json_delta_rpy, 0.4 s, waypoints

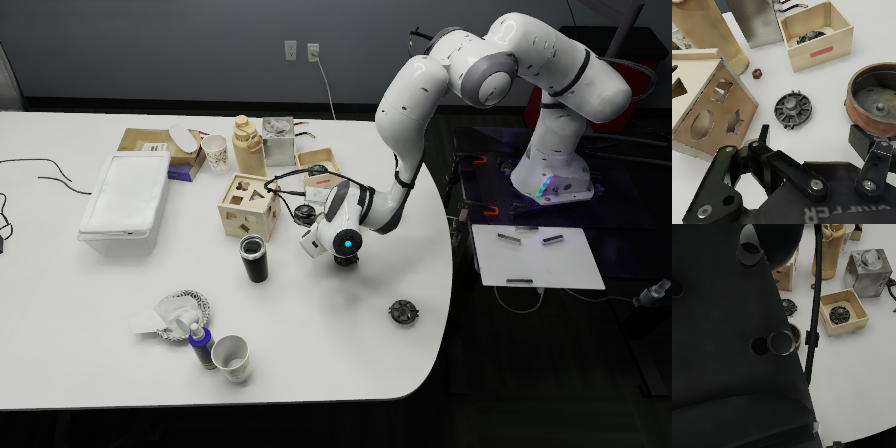R 630 85 91, 28 -74 -61, -95 -14 -27, 88. Camera 533 977 1140, 3 -64 -77, -100 -4 0

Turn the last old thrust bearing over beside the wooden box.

{"arm": {"position": {"x": 34.5, "y": -42.7, "z": -46.8}, "rotation": {"roll": -18.1, "pitch": 12.8, "yaw": 7.1}}}
